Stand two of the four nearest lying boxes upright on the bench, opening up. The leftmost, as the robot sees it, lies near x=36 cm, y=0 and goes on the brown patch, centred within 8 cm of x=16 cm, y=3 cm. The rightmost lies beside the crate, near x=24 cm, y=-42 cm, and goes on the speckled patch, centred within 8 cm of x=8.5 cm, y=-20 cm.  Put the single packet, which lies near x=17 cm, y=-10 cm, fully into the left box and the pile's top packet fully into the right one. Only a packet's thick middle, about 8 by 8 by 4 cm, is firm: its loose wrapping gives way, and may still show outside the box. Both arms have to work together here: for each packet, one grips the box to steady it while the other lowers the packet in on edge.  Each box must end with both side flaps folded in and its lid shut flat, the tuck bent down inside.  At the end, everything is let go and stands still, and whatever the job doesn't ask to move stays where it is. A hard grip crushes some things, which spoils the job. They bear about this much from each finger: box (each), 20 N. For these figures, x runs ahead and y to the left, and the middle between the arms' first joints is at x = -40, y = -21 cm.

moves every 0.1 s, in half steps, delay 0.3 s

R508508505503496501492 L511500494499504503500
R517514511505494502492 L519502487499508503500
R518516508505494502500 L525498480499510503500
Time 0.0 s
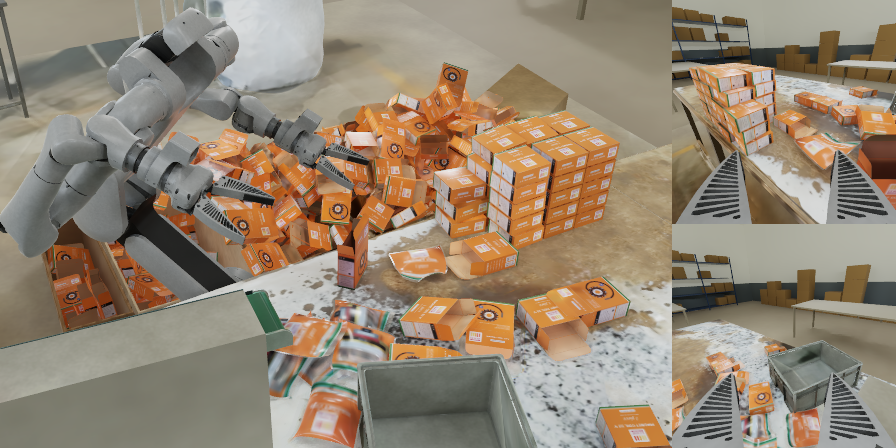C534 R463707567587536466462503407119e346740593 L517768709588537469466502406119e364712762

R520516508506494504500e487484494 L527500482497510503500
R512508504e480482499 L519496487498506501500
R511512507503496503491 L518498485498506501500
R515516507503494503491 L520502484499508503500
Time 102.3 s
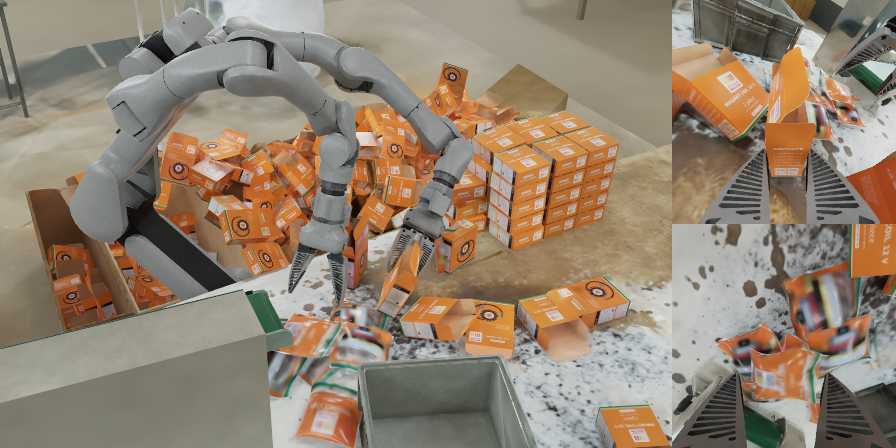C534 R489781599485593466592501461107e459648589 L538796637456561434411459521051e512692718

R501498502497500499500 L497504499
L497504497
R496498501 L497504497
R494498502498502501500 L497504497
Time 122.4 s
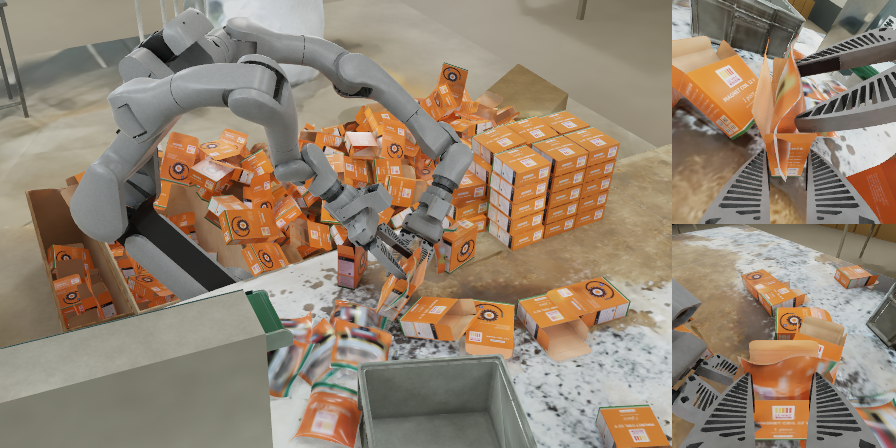C534 R541779625565574484478499403077e461658584 L538799636456560434412458521051e512695717

R497506497500500500514
R497504499500500500510
R497502497500500500505
R497504497
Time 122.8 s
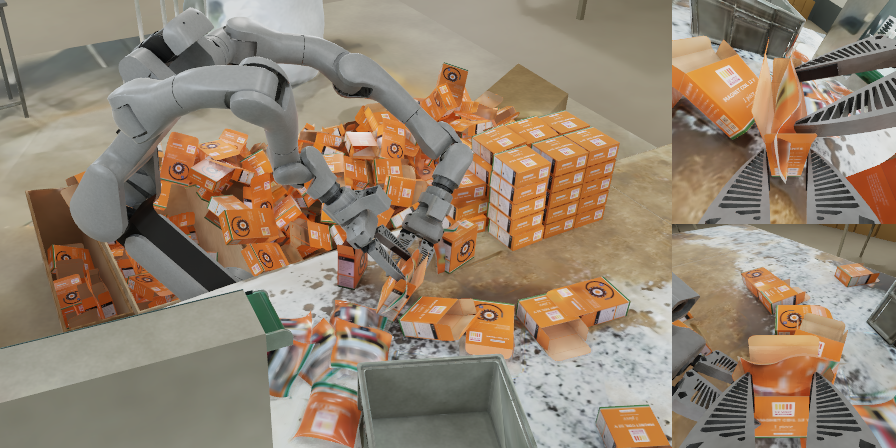C534 R540781625565574484478499403079e461659584 L538799636456560434412458521051e512695717

R497504497
R497504497
R491492499
R488480502
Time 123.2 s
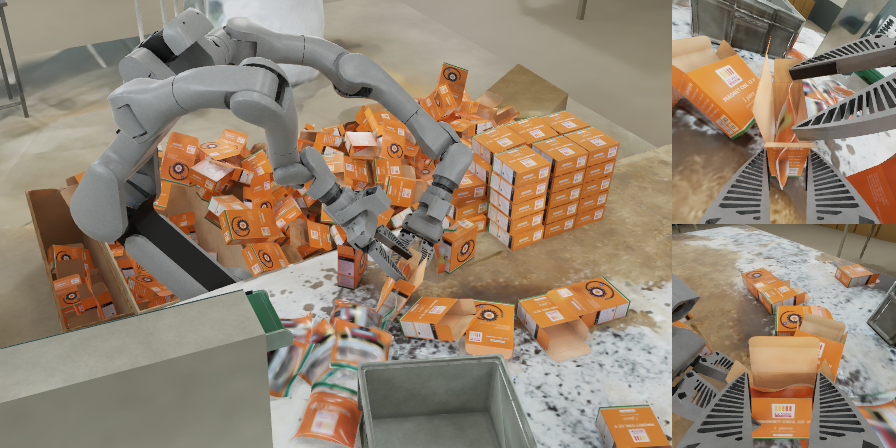C534 R541781625565574484478499403086e461659584 L538799636456560434412458521051e512695717

R494476500
R497484497
R498494494
R501498496
R501498496
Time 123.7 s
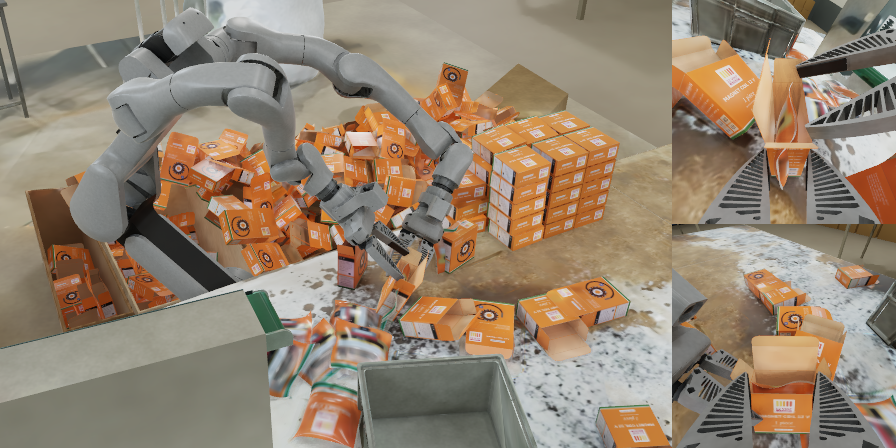C534 R539778626565574485479499402086e460657584 L538799636456560434412458521051e512695717

R501498496
R501498496
hold
hold
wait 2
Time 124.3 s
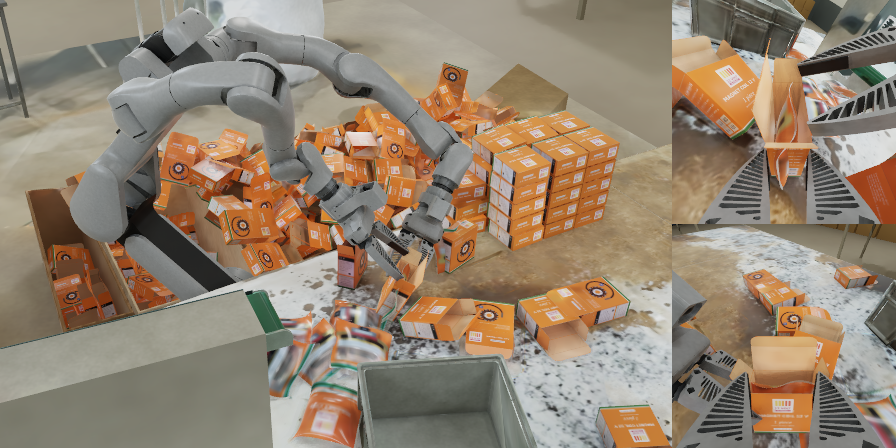C534 R539778625565574485478499402086e460656584 L538799636456560434412458521051e512694717

R494494500500500500495 L496500501498500490500
R488488502500500500495 L492500503496500482500
R500500500 L500500500500500500500
R500500500 L500500500500500500500
R496502501 L485510495
R494504500 L494504502
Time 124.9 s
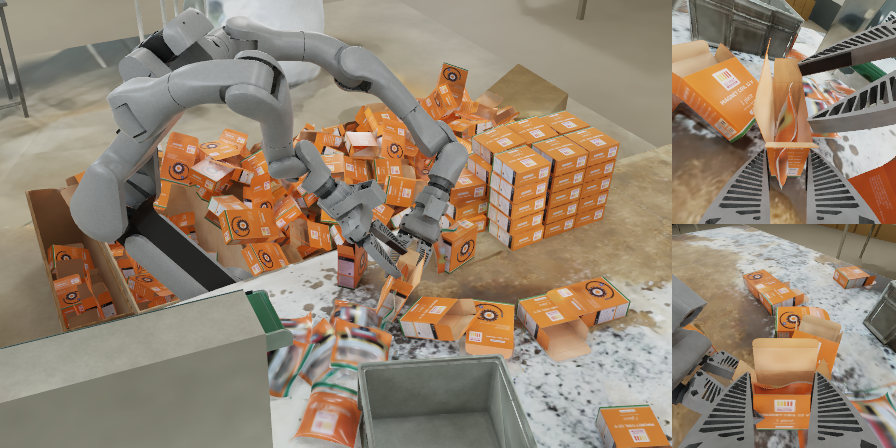C534 R538777625565574484478499402081e460655584 L537798635457560433410461521051e512692720

R497502499 L499504504
L499504504
R496500499500500500495 L500504506
R494498500500500500495 L500504506
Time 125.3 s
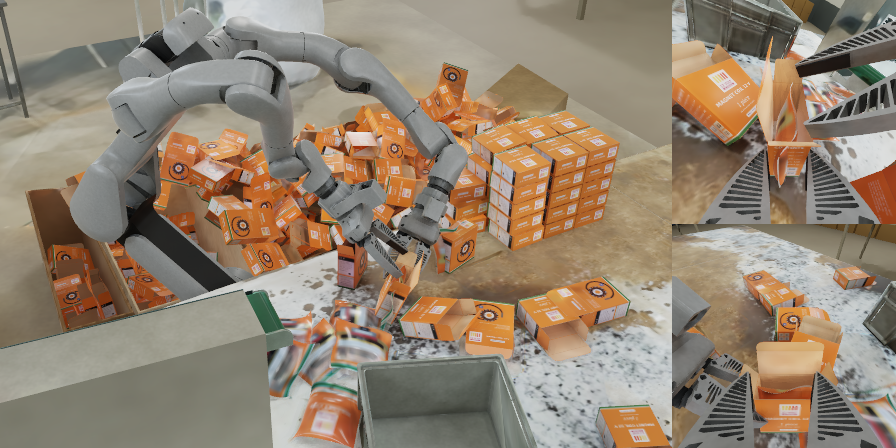C534 R538777625565574484478499402081e460655584 L536799634457560432411461522050e512693720

R492494501500500500494 L501504508501500496500
R492490501 L500502511
R490486502 L500502513502500493500
R491486503 L502502512501498491500
R493488505e499484509 L502502510500498494500
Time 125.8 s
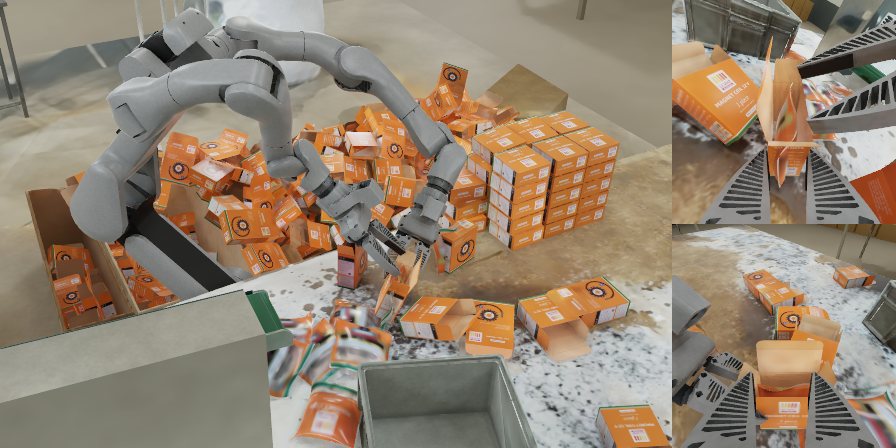C534 R537777626565574485478499402074e459655584 L535799634458560432410462522050e512692721

R494490502e499484509 L502502510500500494500
R493488505 L501502508499500492500
R492490501 L501502508498498490500
R496494499 L503502508498498494500
